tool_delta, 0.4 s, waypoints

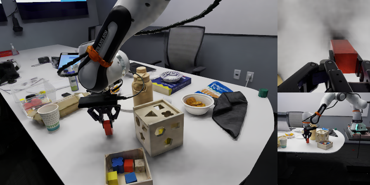R -165 428 620, 2 100 2, -100 2 1, 29. Camera 481, -3 42 91, 100 8 0

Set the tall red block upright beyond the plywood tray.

R497506506498501501471
